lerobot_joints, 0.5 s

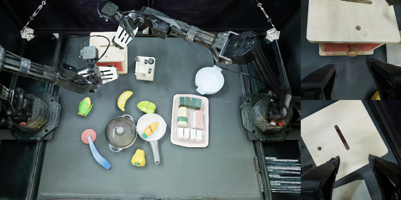R joints -27 42 -43 2 56 -2, 287 131 147, 22 51 -83, 91 -41 -1, 48. L joints 6 -2 48 64 50 -137, 180 185 84, 71 -12 -70, 4 -98 21, 46. Camera -303 7 900, 40 -1 -92, 0 -100 1
{"right_j1.pos": -27.0, "right_j2.pos": 42.3, "right_j3.pos": -42.7, "right_j4.pos": 2.2, "right_j5.pos": 55.6, "right_j6.pos": -2.2, "right_grip.pos": 81, "left_j1.pos": 6.0, "left_j2.pos": -2.2, "left_j3.pos": 47.7, "left_j4.pos": 64.1, "left_j5.pos": 50.0, "left_j6.pos": -137.1, "left_grip.pos": 78}

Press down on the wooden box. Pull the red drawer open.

{"right_j1.pos": -26.9, "right_j2.pos": 41.9, "right_j3.pos": -39.1, "right_j4.pos": 2.2, "right_j5.pos": 52.3, "right_j6.pos": -2.2, "right_grip.pos": 79, "left_j1.pos": 9.8, "left_j2.pos": 2.9, "left_j3.pos": 47.1, "left_j4.pos": 69.2, "left_j5.pos": 46.2, "left_j6.pos": -141.4, "left_grip.pos": 78}
